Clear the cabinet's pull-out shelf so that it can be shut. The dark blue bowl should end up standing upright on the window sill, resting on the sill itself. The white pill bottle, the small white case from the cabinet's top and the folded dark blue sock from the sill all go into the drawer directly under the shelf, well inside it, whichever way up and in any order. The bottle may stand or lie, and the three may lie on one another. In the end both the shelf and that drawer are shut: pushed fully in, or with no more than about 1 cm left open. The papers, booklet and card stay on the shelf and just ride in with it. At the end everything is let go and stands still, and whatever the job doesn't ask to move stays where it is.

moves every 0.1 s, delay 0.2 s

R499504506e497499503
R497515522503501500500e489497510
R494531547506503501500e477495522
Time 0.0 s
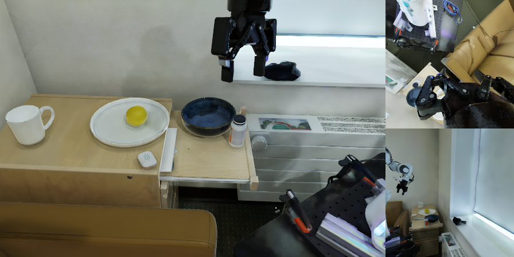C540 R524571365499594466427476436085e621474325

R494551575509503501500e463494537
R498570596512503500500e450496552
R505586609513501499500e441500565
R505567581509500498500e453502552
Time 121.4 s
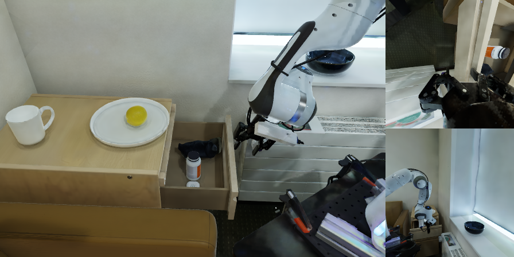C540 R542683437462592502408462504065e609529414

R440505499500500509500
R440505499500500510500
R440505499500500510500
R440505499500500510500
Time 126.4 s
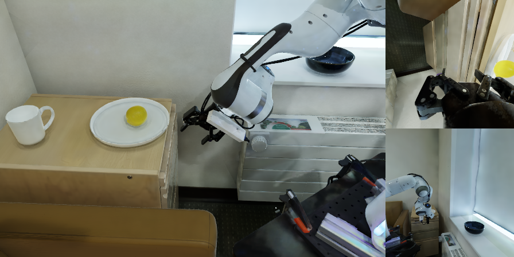C540 R498670440438578503422438503085e605541417

R507498498
R503499499
hold
R498502501
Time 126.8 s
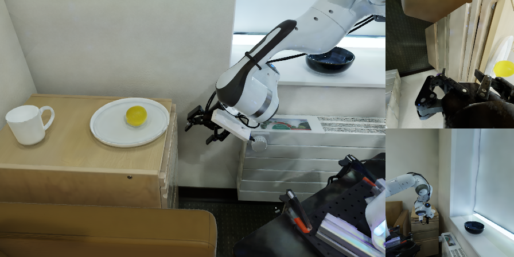C540 R502669439439579503421439503085e607538416

R498502502
R498502502
R498502502
R498502502
R498502502
R498503502
R498503502
R498503501
R498502501
R498502501
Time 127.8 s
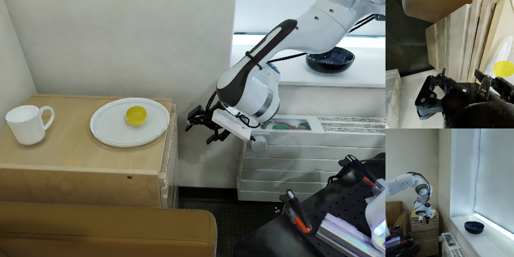C540 R502669439439579503421439503085e607538416

R498502501
R499502501
hold
hold
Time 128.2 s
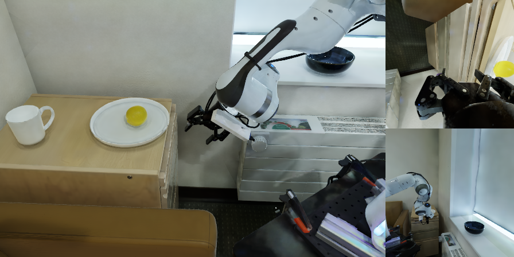C540 R501669439439579503421439503085e606538416

hold
hold
hold
hold
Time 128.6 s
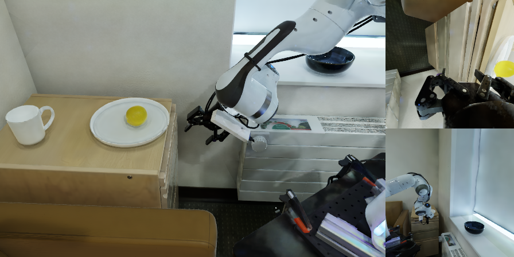C540 R501669439439579503421439503085e606539416

hold
hold
hold
hold
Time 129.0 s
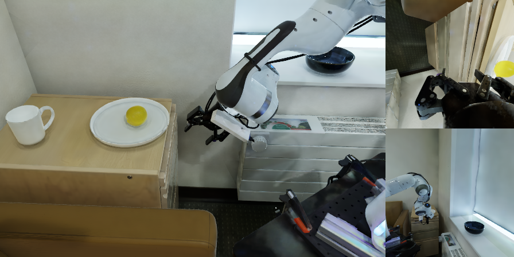C540 R501669439439579503421439503085e606539416

hold
hold
hold
hold
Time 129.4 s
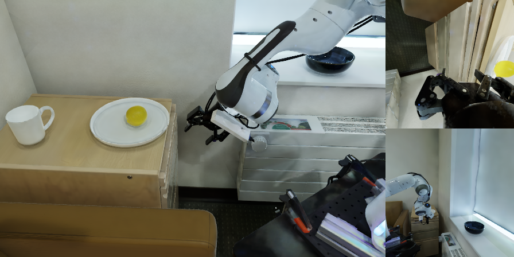C540 R501669439439579503421439503085e606539416

hold
hold
hold
hold
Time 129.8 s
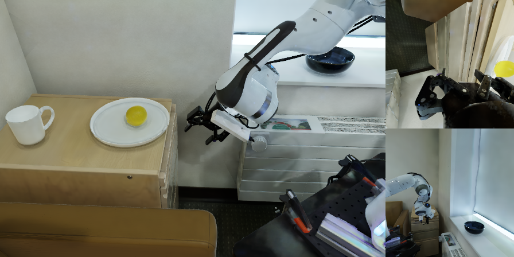C540 R501669439439579503421439503085e606539416

done
